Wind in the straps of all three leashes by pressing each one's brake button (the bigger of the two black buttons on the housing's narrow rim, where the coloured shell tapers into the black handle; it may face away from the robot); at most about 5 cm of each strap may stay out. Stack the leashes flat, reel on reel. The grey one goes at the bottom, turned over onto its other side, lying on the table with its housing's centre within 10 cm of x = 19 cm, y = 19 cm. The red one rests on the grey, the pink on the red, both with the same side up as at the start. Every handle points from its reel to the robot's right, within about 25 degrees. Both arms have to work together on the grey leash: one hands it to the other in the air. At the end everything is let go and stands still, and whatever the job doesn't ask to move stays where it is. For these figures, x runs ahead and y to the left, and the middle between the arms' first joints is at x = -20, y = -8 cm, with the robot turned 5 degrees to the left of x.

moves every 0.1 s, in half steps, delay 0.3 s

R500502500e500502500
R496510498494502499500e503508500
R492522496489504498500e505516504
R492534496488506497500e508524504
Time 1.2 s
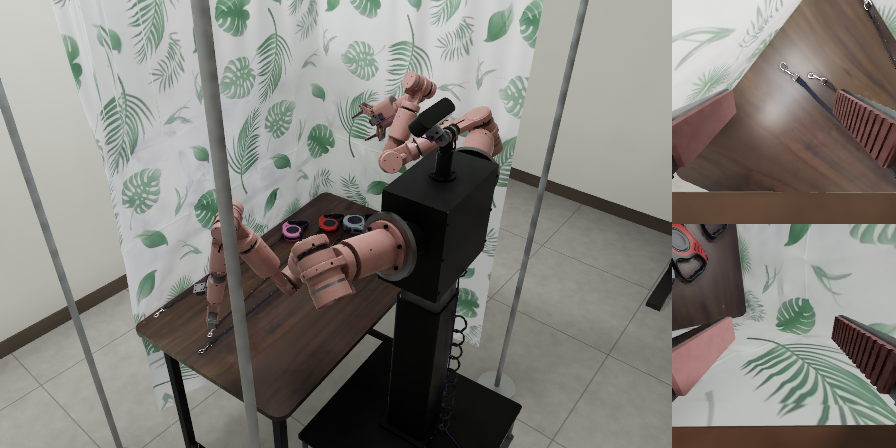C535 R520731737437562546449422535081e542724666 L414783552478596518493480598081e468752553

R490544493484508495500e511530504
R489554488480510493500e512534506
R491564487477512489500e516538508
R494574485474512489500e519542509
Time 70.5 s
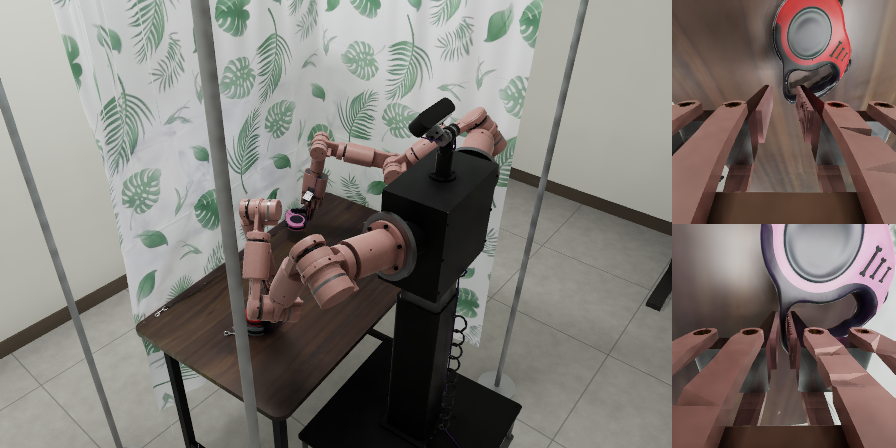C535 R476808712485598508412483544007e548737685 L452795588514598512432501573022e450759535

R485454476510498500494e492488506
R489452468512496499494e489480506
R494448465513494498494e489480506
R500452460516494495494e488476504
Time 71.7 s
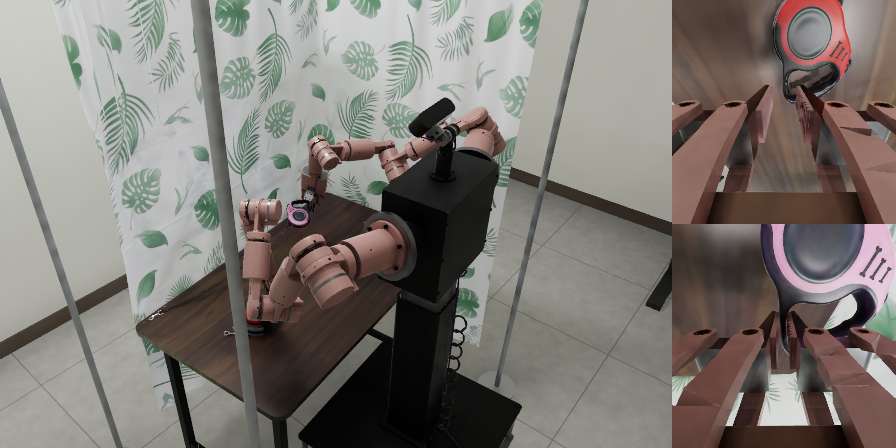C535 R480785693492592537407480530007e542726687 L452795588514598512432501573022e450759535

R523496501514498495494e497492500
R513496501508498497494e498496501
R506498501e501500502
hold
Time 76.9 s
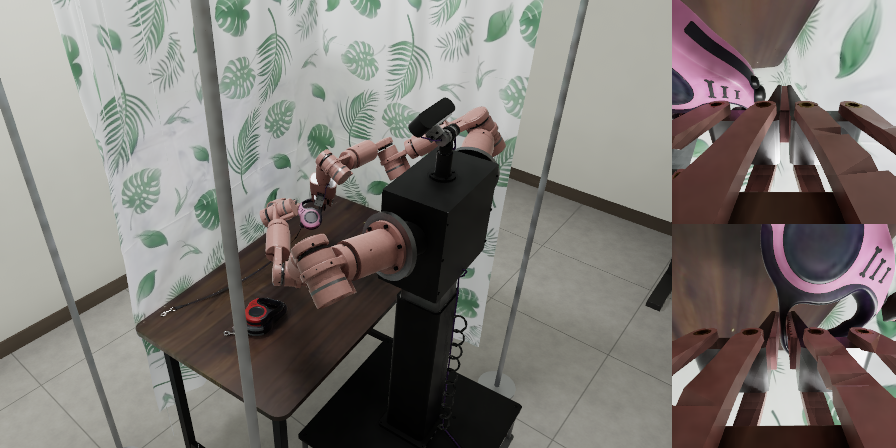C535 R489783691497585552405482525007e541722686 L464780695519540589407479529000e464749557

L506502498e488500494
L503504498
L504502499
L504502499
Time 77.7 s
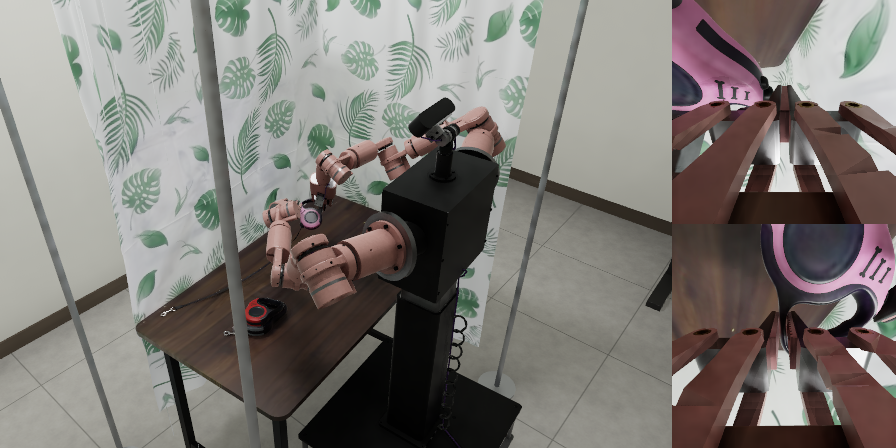C535 R489783691497585552405482525007e541722686 L466781695519540590407479529000e464750556

L506500498
L506502498
hold
hold
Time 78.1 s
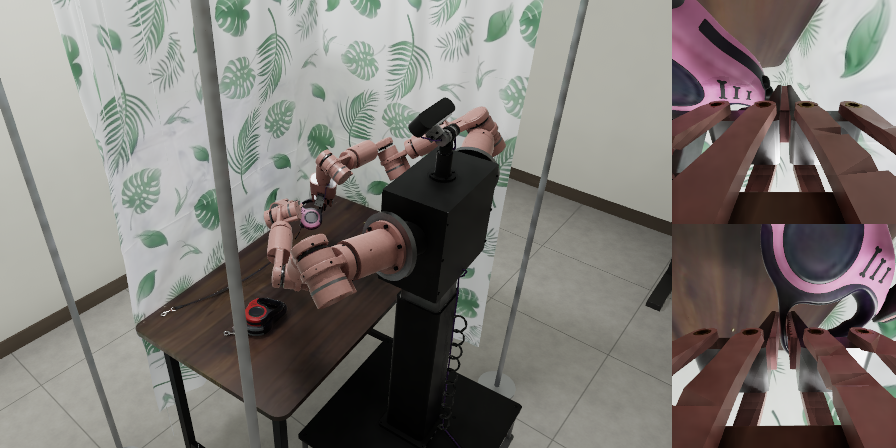C535 R489783691497585552405482525007e541723686 L466781695518540590407478529000e464750556

hold
hold
hold
hold
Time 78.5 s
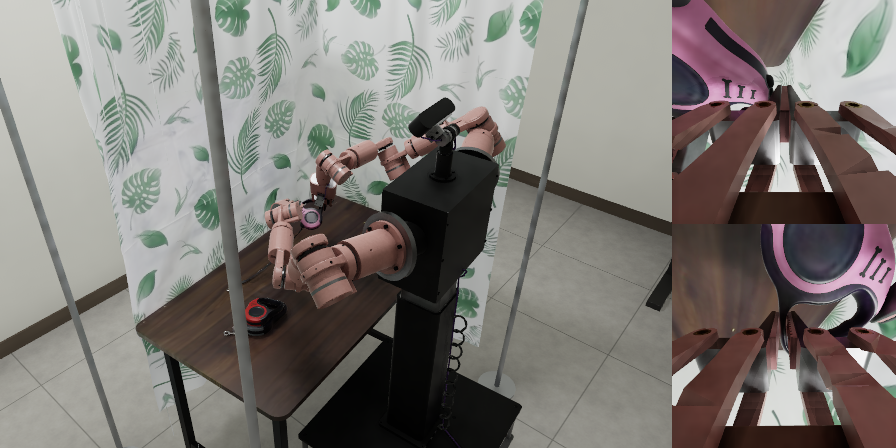C535 R489783691497585552405482525007e541723686 L467781695519540590407478529000e465751556

hold
hold
hold
hold
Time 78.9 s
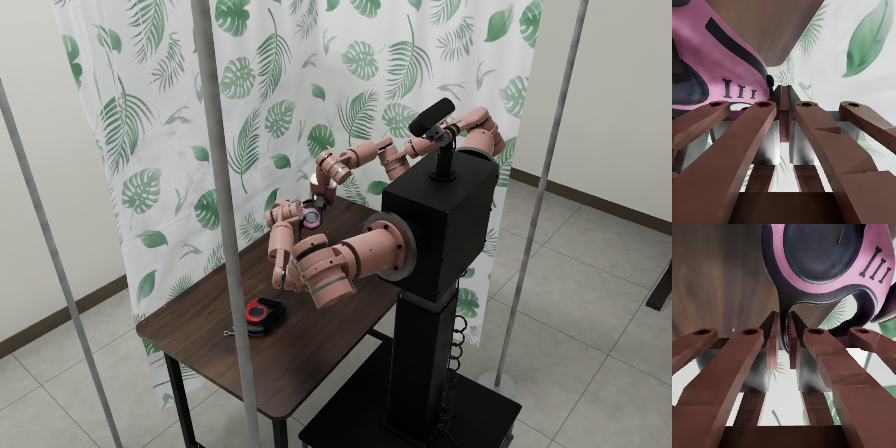C535 R489783691497585552405482525007e541723686 L467781695519540590407478529000e465751556

hold
hold
hold
hold
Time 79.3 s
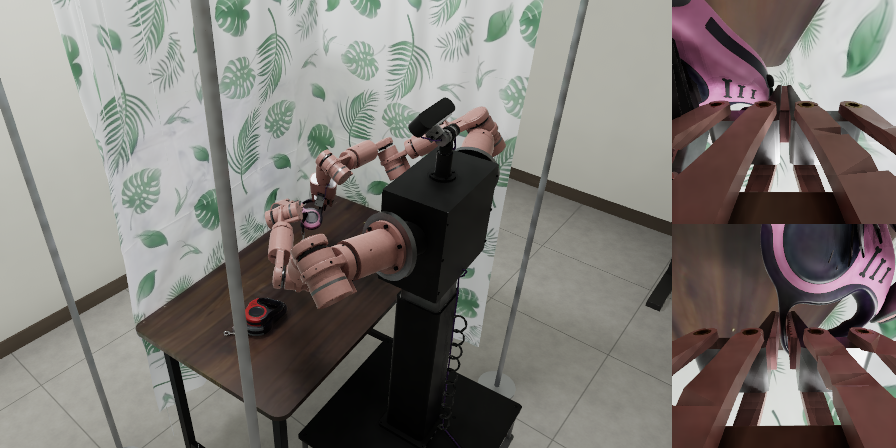C535 R489783691497585552405482525007e541723686 L467781695519540590407478529000e465751556

hold
hold
hold
hold
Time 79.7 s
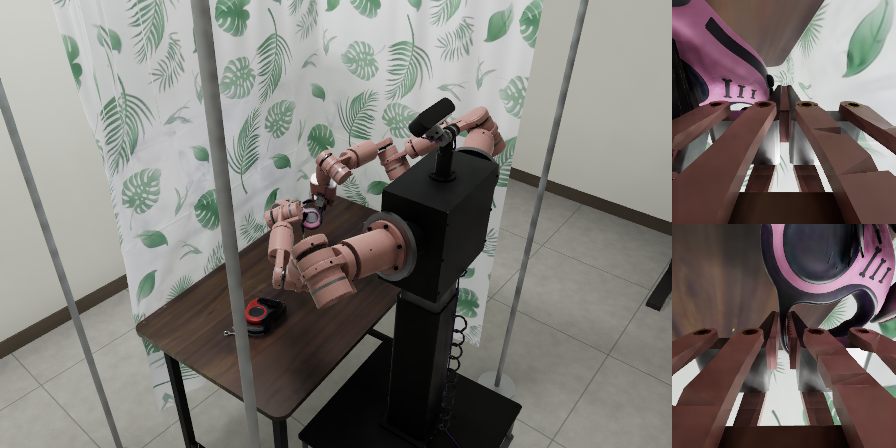C535 R489783691497585552405482525007e541723686 L467781695519540590407478529000e465751556

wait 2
L490496503
L482492506
L479490505
L482490506
L484492505
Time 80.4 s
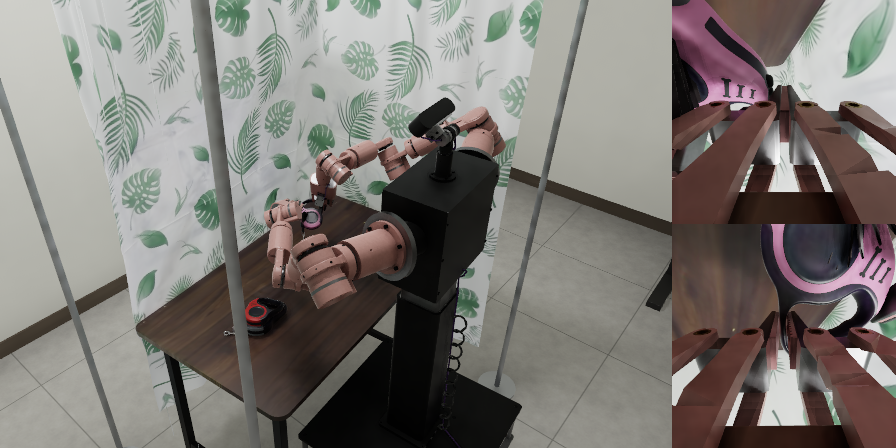C535 R489783691497585552405482525007e541723686 L467781696519540590407479529000e464750556

L486492505
L492484503
L496474501
L496472501
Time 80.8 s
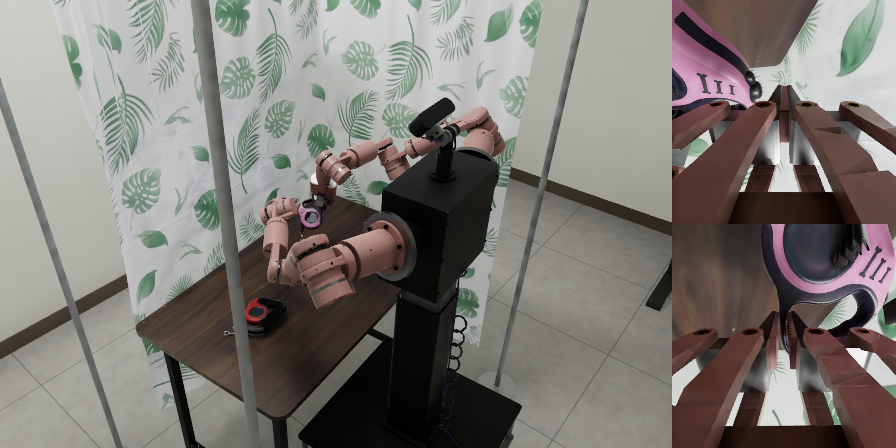C535 R489783691497585552405482525007e541723686 L464780696520541589407479530000e462747558

L496472501
L497472502
L498484501
L498496501
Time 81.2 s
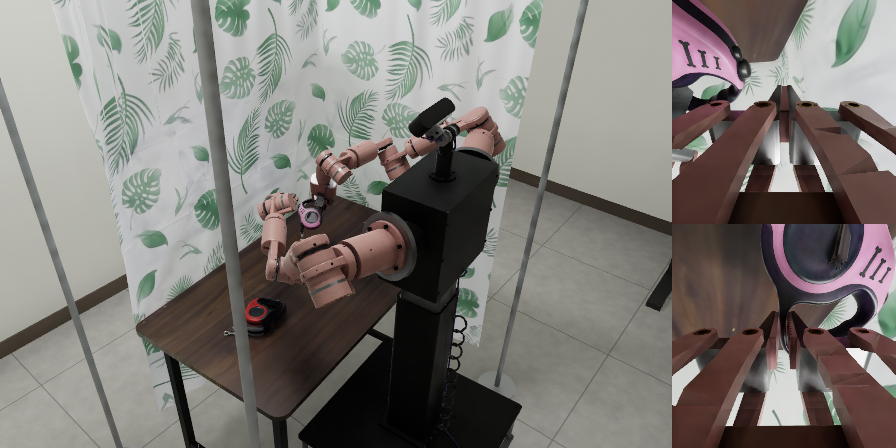C535 R489783691497585552405482525007e541723686 L463774697520540589407479530000e461745558

hold
hold
hold
hold
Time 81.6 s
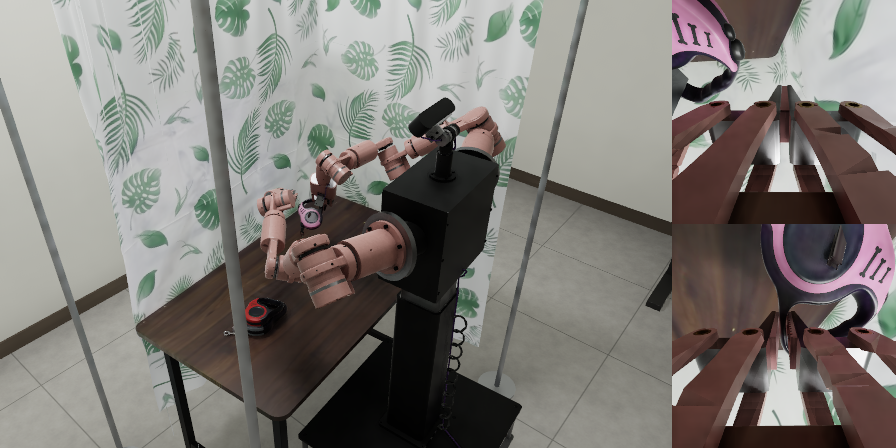C535 R489783691497585552405482525007e541723686 L462771697519540590407479530000e460744559

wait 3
R493512480494504502494e498500491
R478544429474510505494e496502471
R467574368455518506494e494504448
R469584327444526504494e493502430
R479576312442526503494e498502430
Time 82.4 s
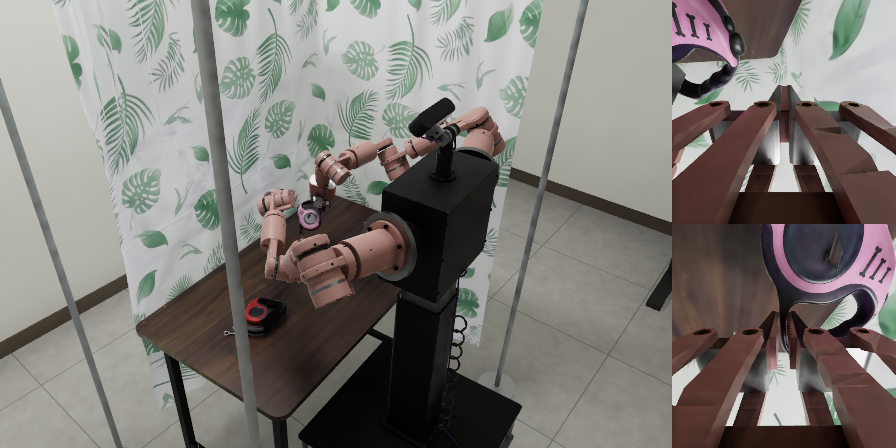C535 R487786688497588548406482528007e541723684 L462772697519540590407479530000e460744559

R491560333452524498494e499500438
R499534394470516497494e501498457
R503512460489506498494e501500484
R502502493
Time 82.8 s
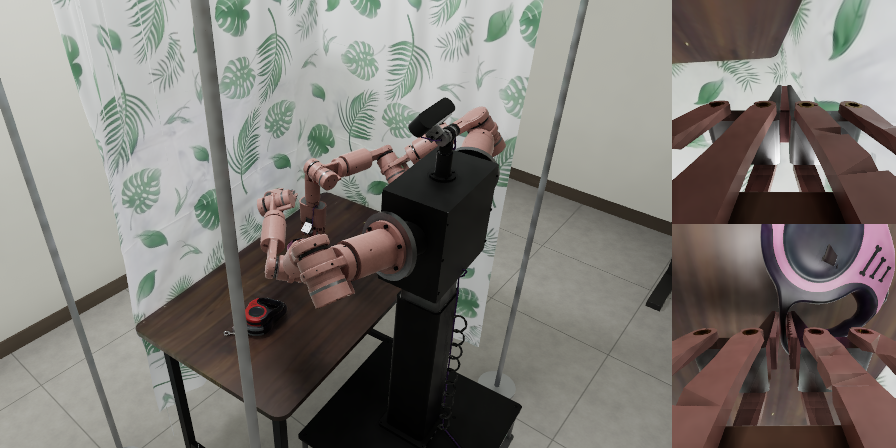C535 R481803651499600510414495550007e540723672 L462772697519540590407479530000e460744559

hold
hold
hold
hold
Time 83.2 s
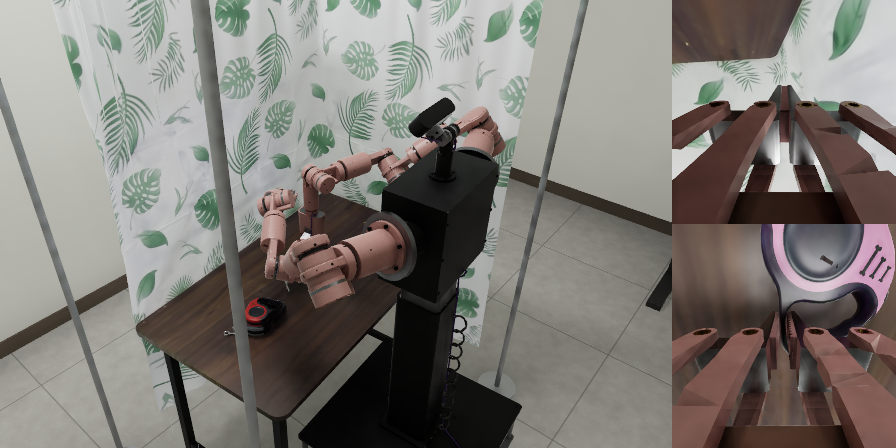C535 R481806642500600500416500554007e540723667 L462772697519540590407479530000e460744559

hold
hold
hold
hold
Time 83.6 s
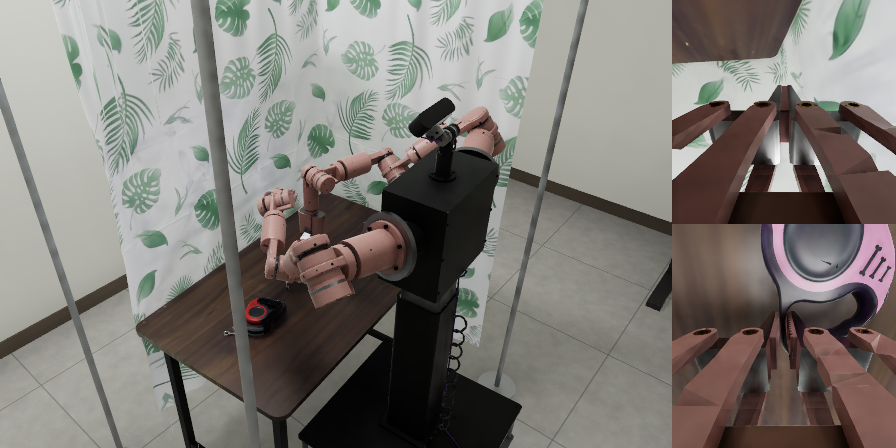C535 R481806642500600500416500554007e540723667 L462772697519540589407479530000e460744559

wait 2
R502512503
R506522505498500501494
R510524507
R510524507497500502494
R509520506
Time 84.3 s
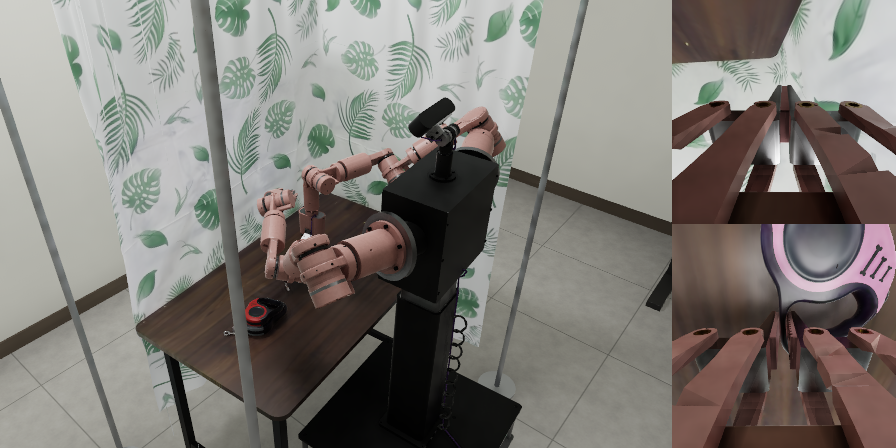C535 R482807642500600500416500555007e540725668 L462772697519540589407479530000e460744559

R506518505
R504516505498500501494
R506516505e514530505
R506514505e514528499
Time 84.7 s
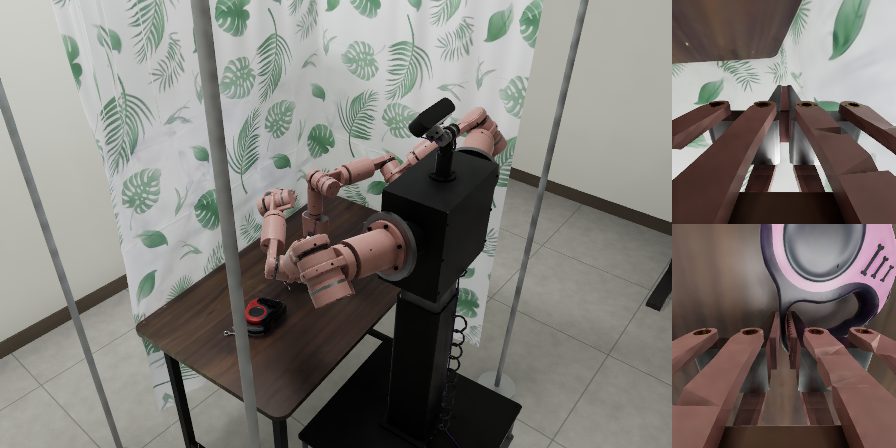C535 R483812643499600498416500555007e543731672 L462772697519540589407479530000e460744559

R506512498496500501494
R504510499
R502510503
R501510502
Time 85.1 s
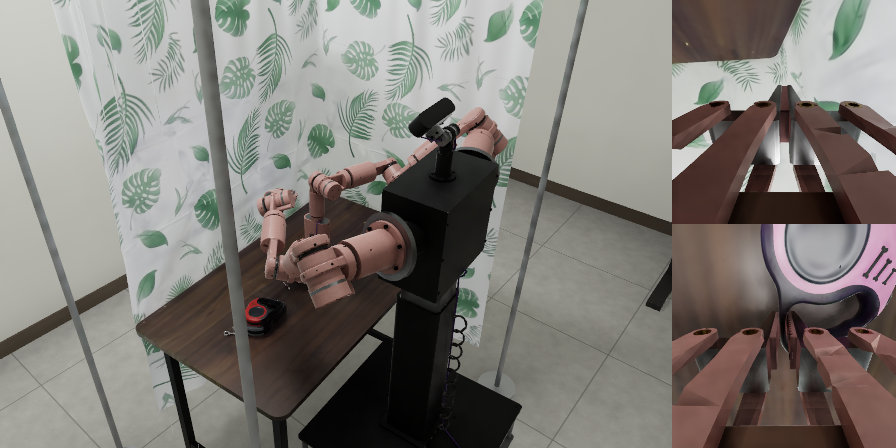C535 R484815644498600497416500555007e545735673 L462772697519540589407479530000e460744559

R501508502
R501508502e509516488
R501508502e509518488
R504506495
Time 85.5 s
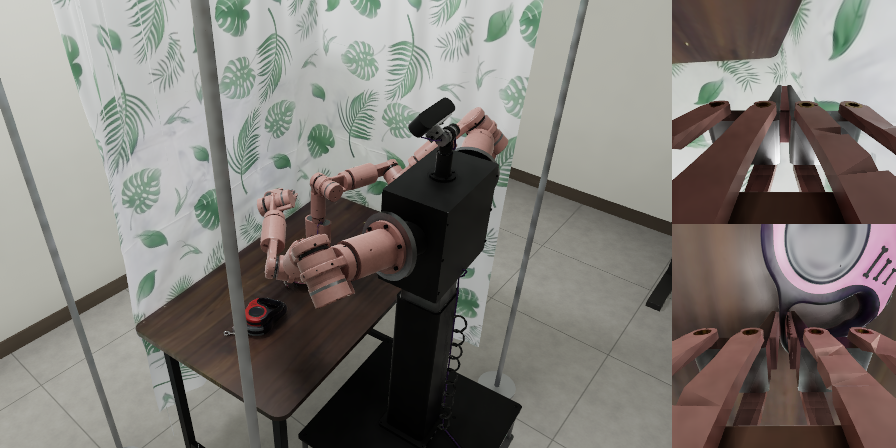C535 R485817644498600496417501555007e546737673 L462772697519540589407479530000e460744559

R502506499
R501506502
R503504500
R500504500
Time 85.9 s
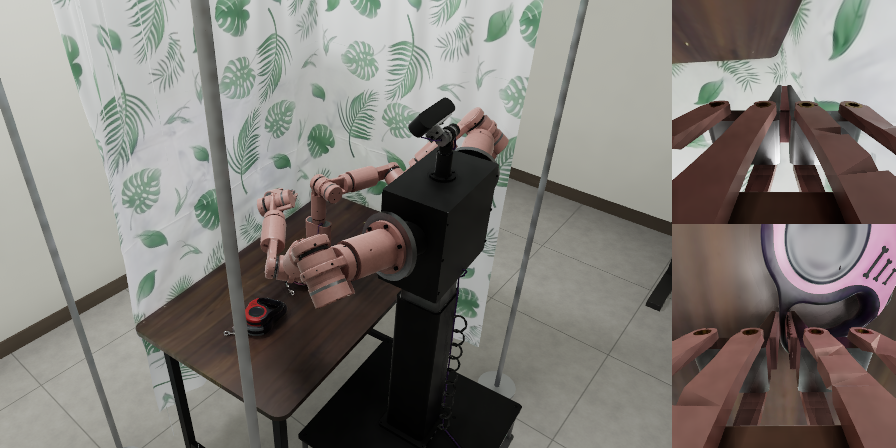C535 R485818645498600496417500555007e547739672 L462772697519540589407479530000e460744559

R500504500
R503504500e508514494
R500504500e510514493
R500506497498500501494
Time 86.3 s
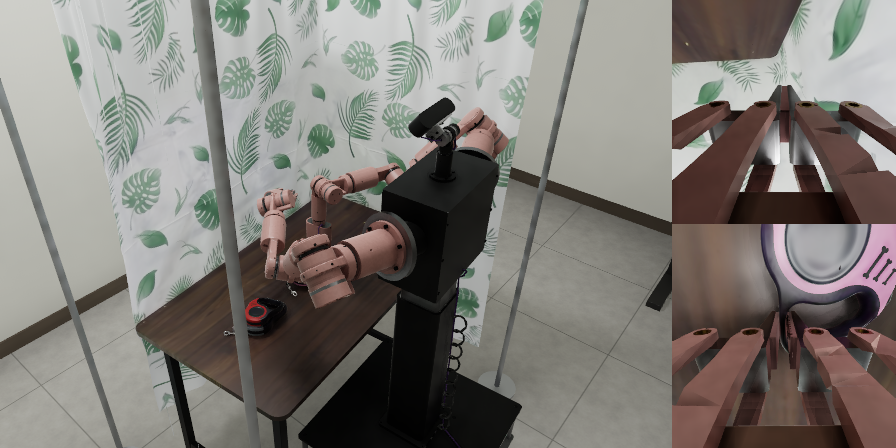C535 R486819645498600496417501555007e547740672 L462772697519540589407479530000e460744559

R502506499
R501506502
R501504502
hold
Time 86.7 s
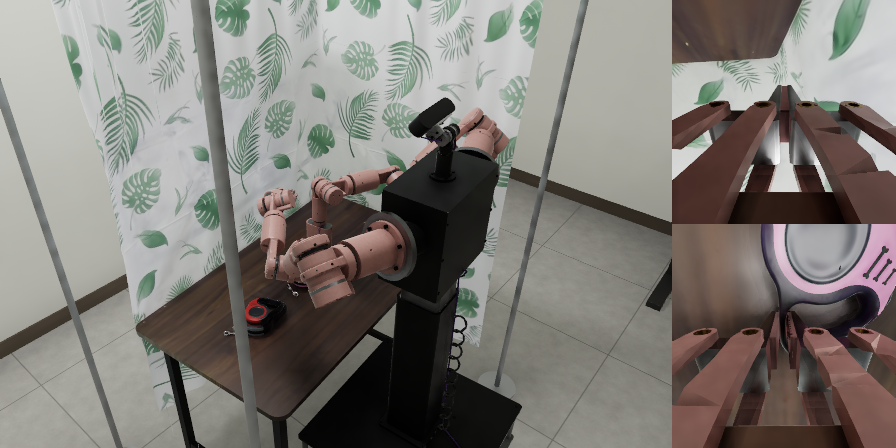C535 R486820645498600496416500555007e548741671 L462772697519540589407479530000e460744559

hold
hold
hold
hold
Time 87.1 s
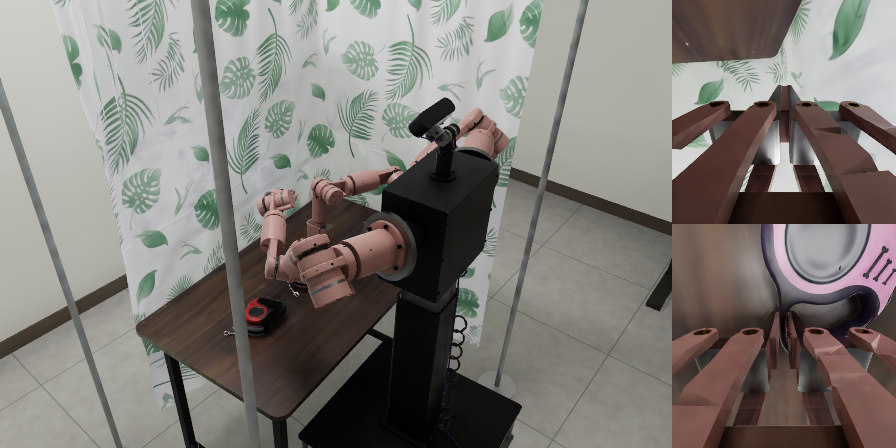C535 R486821645498600495417501555007e548742671 L462772697519540589407479530000e460744559

R500500500500500500517
R500500500500500500517
R500500500500500500513
hold
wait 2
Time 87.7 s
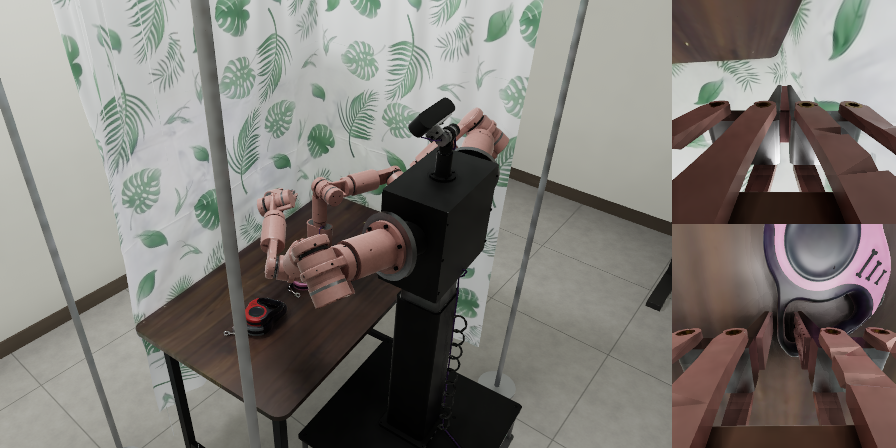C535 R486821645498600495417501555021e548742671 L462772697519540589407479530000e460744559

hold
R500488500
R500476500
R500474500
R500474500
R497472500
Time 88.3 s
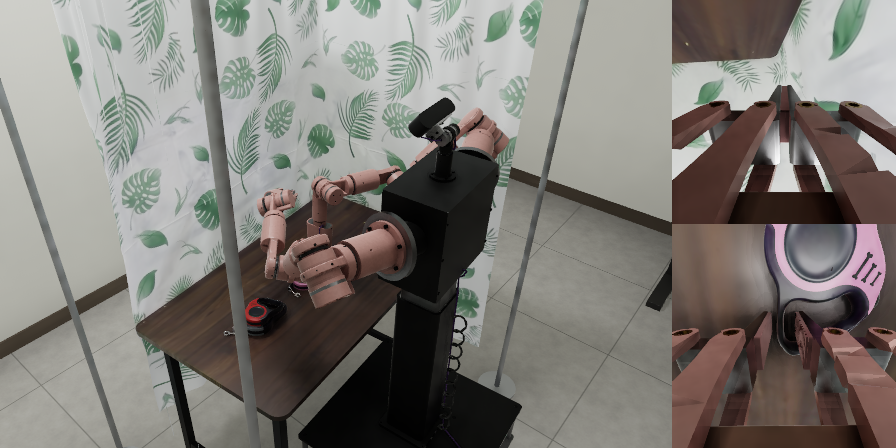C535 R486819645497600496416500555022e548742671 L462772697519540589407479530000e460744559

R497472500
R500476500
R500490500e504504492
Re503506490
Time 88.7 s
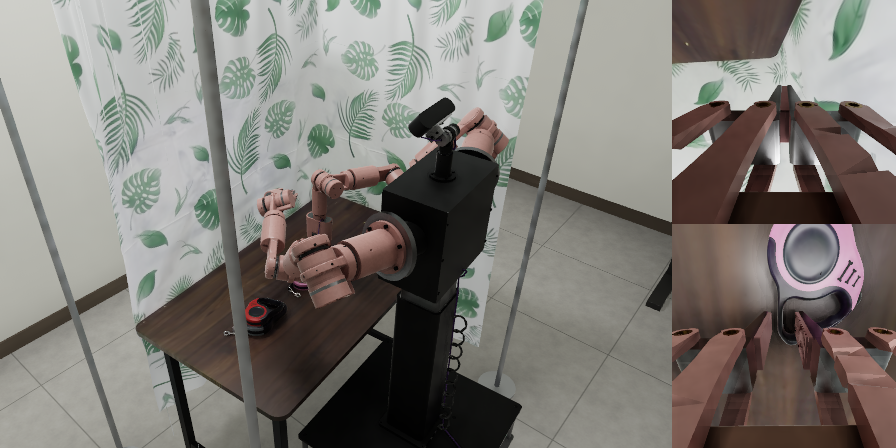C535 R486813645497600496416500555022e547740671 L462772697519540589407479530000e460744559

R502500496
hold
hold
R500496507e504506502
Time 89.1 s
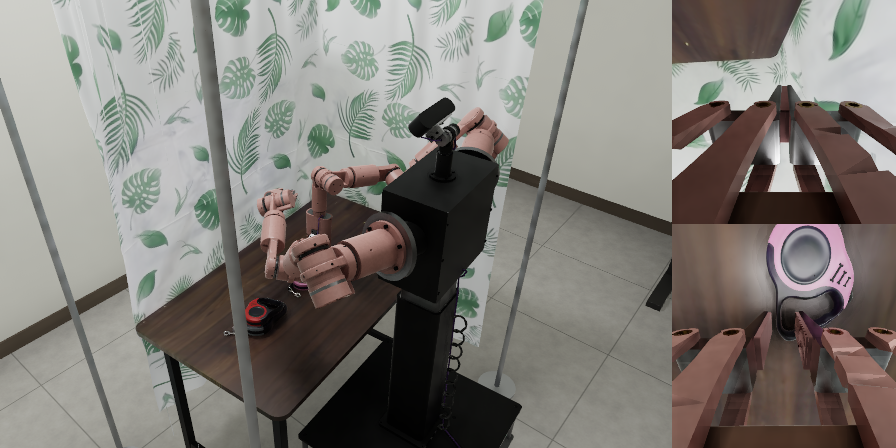C535 R485811645497600496417500555022e547740671 L462772697519540589407479530000e460744559

R505488531498496501500e512518509
R513480562497492502500e520532517
R525476591e528540521
R540476612500500503500e534544522
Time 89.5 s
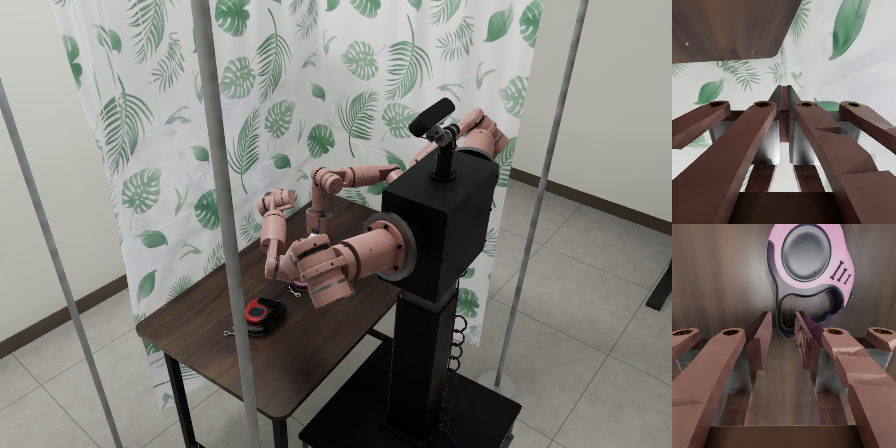C535 R486810647497600495416500554022e548741671 L462772697519540589407479530000e460744559

R556480623501504502500e538546522
R568488619500508497500e536538518
R564494594500508497500e529530513
R543498555500506500500e520520507
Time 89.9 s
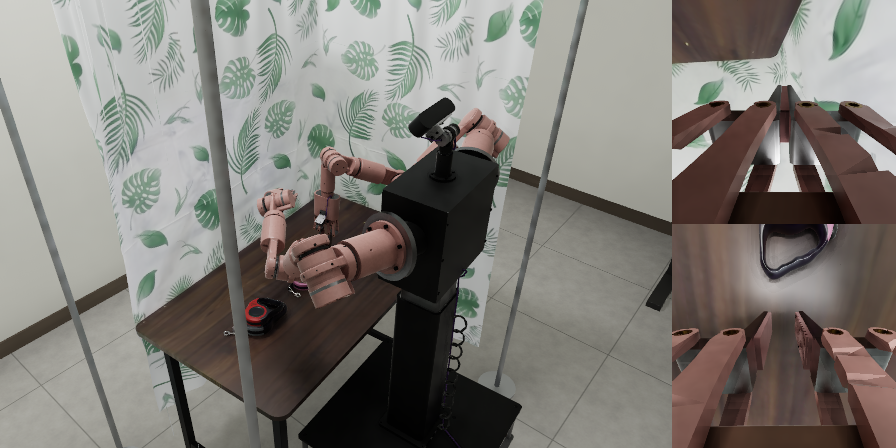C535 R493805668496600495414499551022e554749675 L462772697519540589407479530000e460744559

R519500519e510508503
R504500502
hold
hold
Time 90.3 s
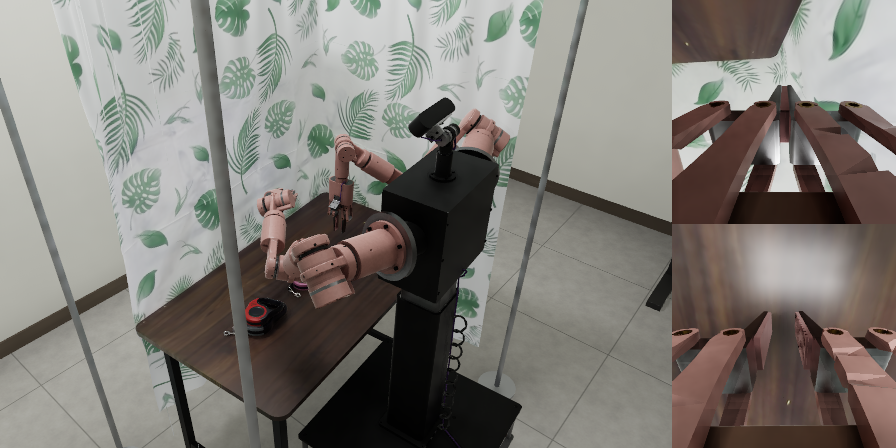C535 R504803685497600495416500554022e559754678 L462772697519540589407479530000e460744559

hold
L505506496497502500500e502502499
L521522487491504502500e506502501
L538542477484508502500e508504501
L553560464475512503500e514502505
L558570450468512504500e518502507
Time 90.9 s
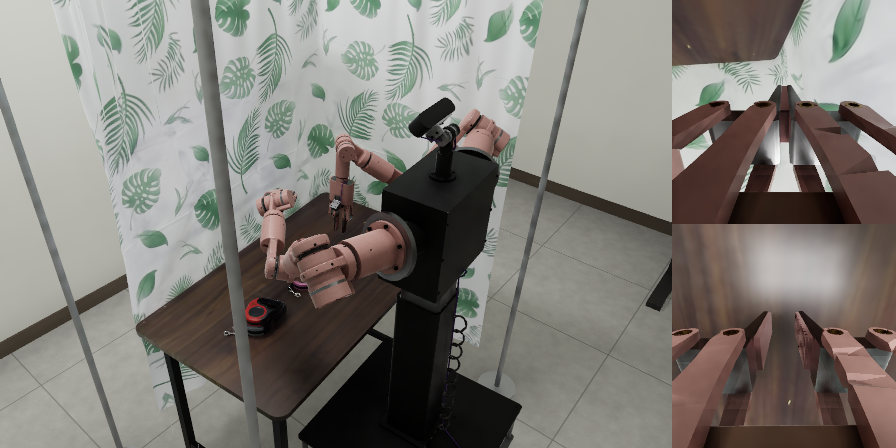C535 R504803685497600495416500555022e559755678 L463773696520542589407479531000e460744559

L561576438464512504500e520504507
L559578425460512507500e520504507
L550574413460512510500e523504508
L537570406458510511500e525504507
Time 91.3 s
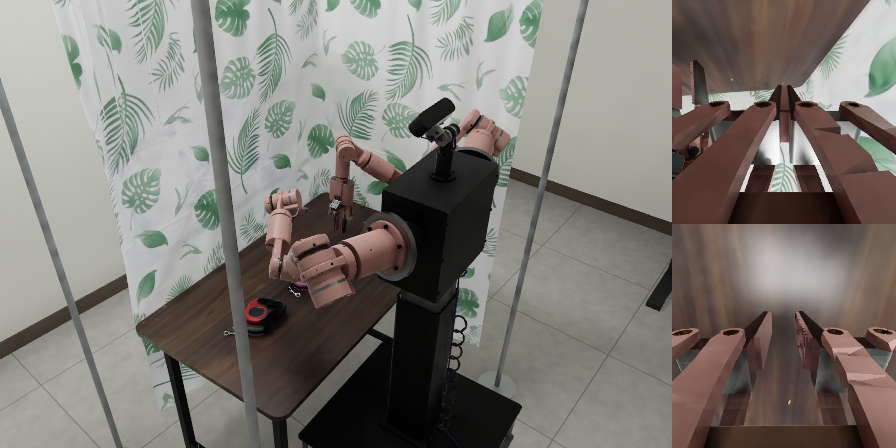C535 R504803685497600495416500555022e559755678 L474787687526560575411485542000e463745560

L527560401458508514500e523502508
L518546403461506514500e522502506
L507534408465502513500e521504505
L501522420471500514500e518504504
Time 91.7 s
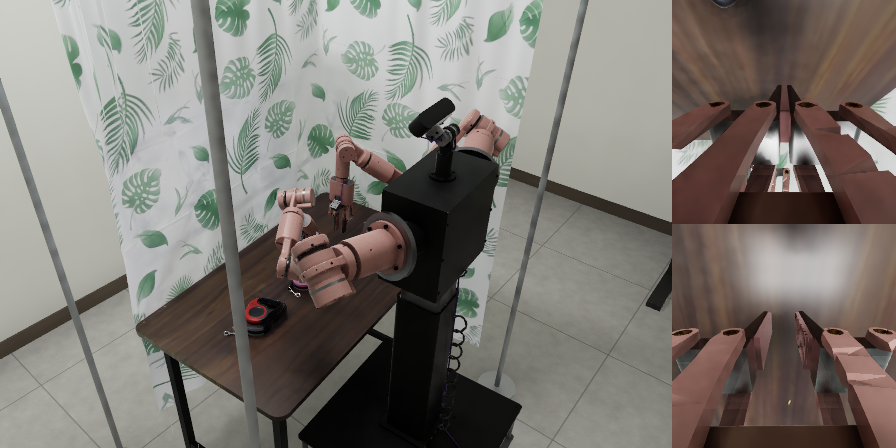C535 R504803685497600495416500555022e559755678 L483803666525583549415494553000e468746561

L499516434476500511500e515502504
L499508451483500507500e512500503
L499502471491500504500e506502501
L500502490e503500500
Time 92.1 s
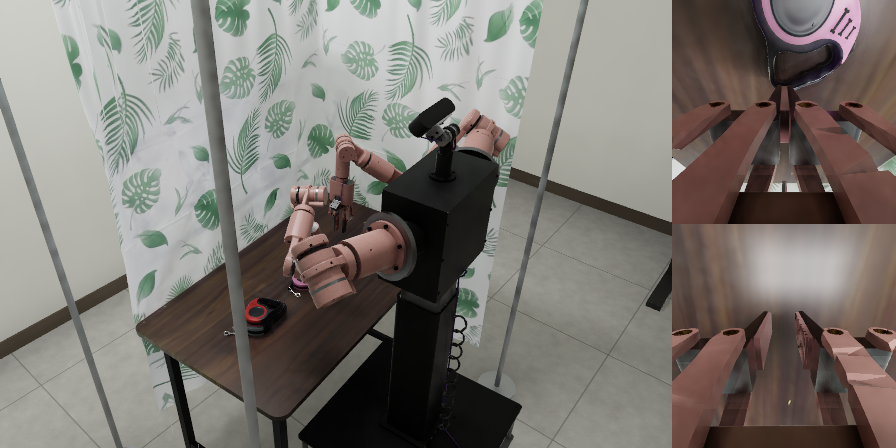C535 R504803685497600495416500555022e559755678 L484810647516595526416500555000e472746562

hold
hold
hold
hold
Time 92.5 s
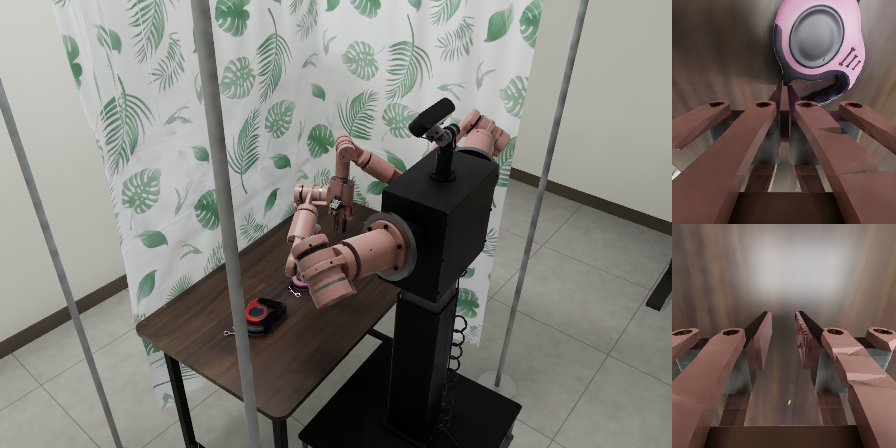C535 R504803685497600495416500555022e559755678 L484811641514597519416501555000e474747563

L504508505500504500523
L506514508500506500523
L504510505500504500518
L502510503
L502514503
L502514503
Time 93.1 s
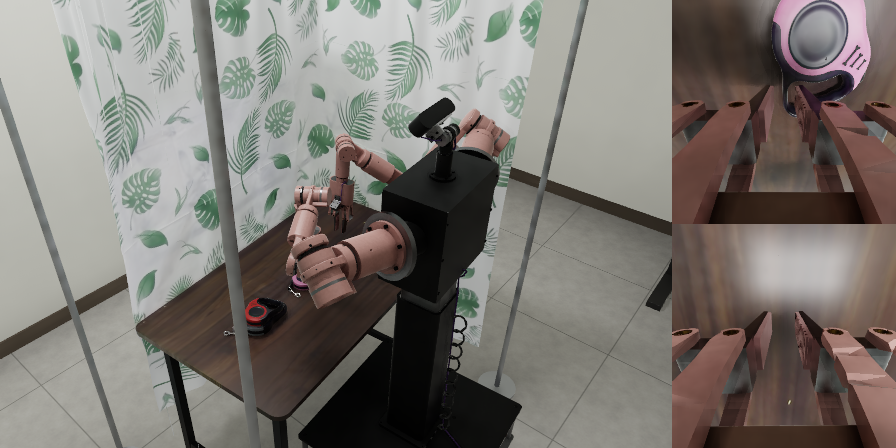C535 R504803685497600495416500555022e559755678 L484813642514597519418501557020e474746563

L504512502
L503512500
L501510502
L501508502
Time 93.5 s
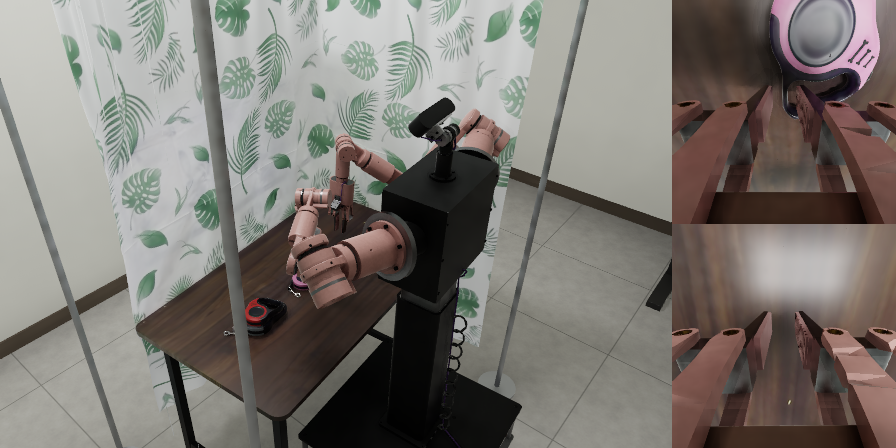C535 R504803685497600495416500555022e559755678 L485815643514597519418501557022e474746563

L501508502
L501508502
L500506500
L500506500
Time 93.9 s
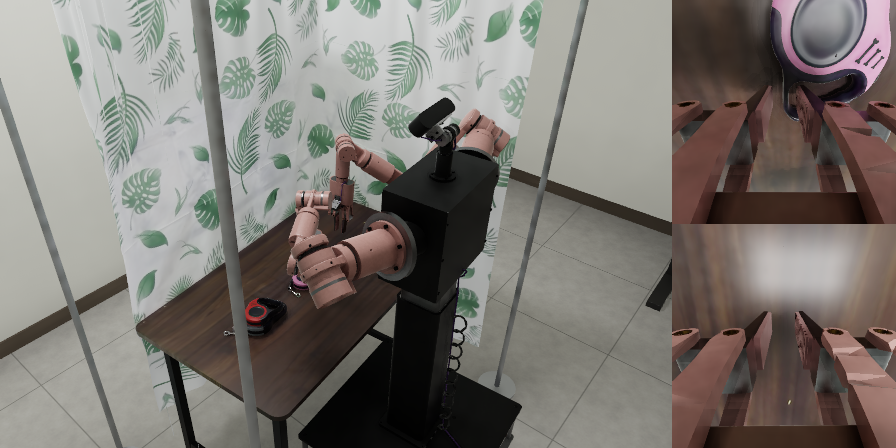C535 R504803685497600495416500555022e559755678 L486817643514597519418501557022e475746563

L501506502
L501506502
L501504502
L500504500
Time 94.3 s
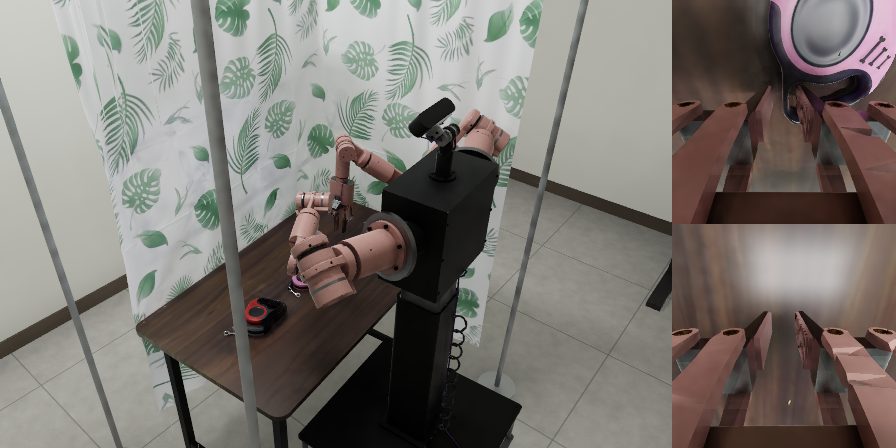C535 R504803685497600495416500555022e559755678 L486819643514597519418501557022e475746563

L500504500
L501504502
L501506502
L500506500
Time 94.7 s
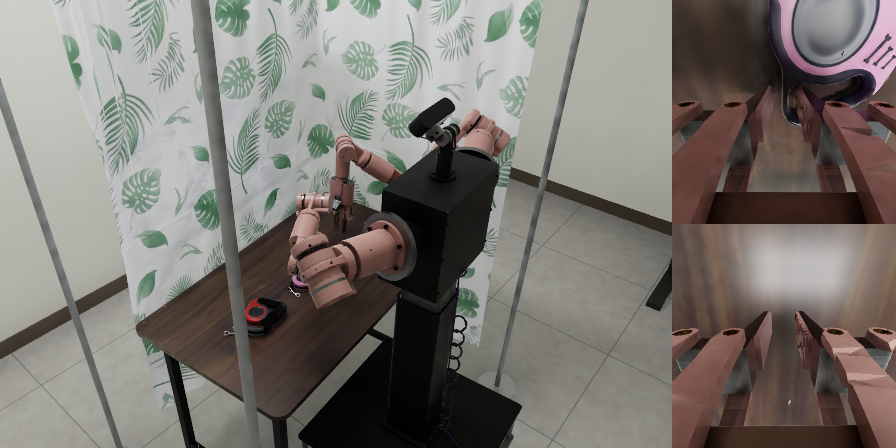C535 R504803685497600495416500555022e559755678 L486820643514597519418501557022e475746563

L500504500
L501504502
L500504500
L500504500
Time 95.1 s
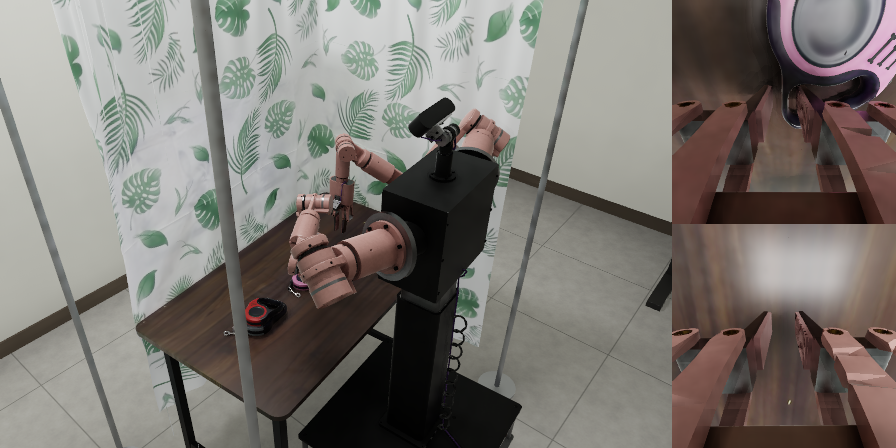C535 R504803685497600495416500555022e559755678 L486821643514597519418501557022e475746563

hold
hold
hold
hold
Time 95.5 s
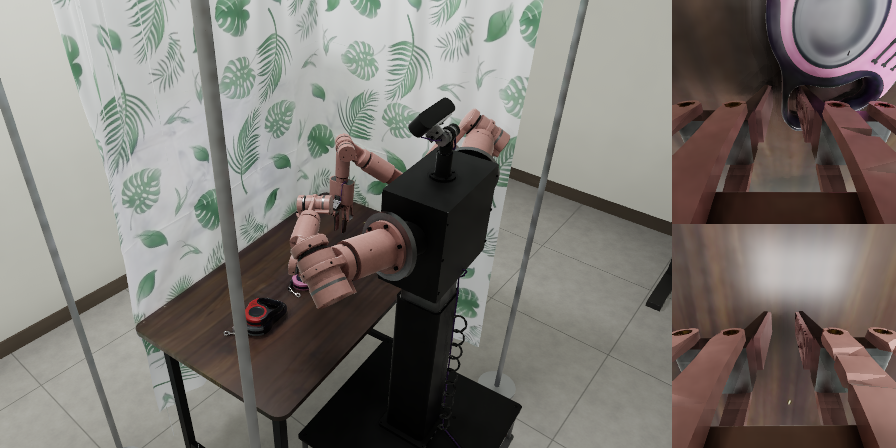C535 R504803685497600495416500555022e559755678 L486822644514597519418501557022e475746564

L500500500500500500478
L500500500500500500478
L500500500500500500489
L500500500500500500493
L500500500500500500493
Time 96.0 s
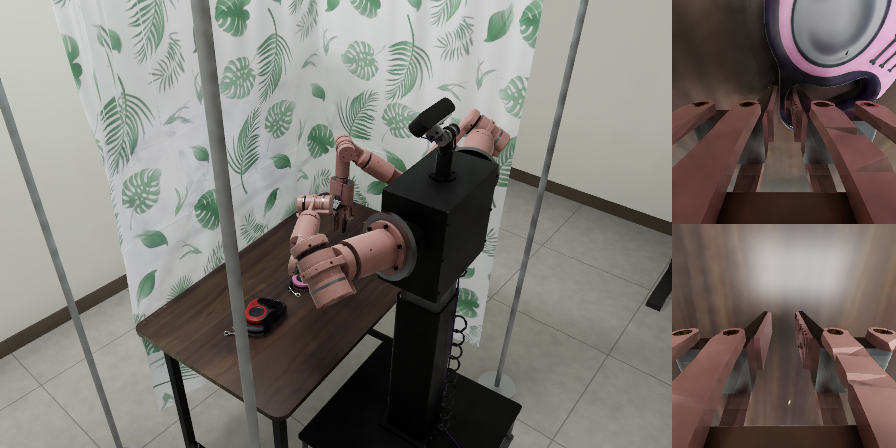C535 R504803685497600495416500555022e559755678 L486822644514597519418501557009e475746564

L500500500500500500493
L499488498
L495476496
L495474496
L496474495
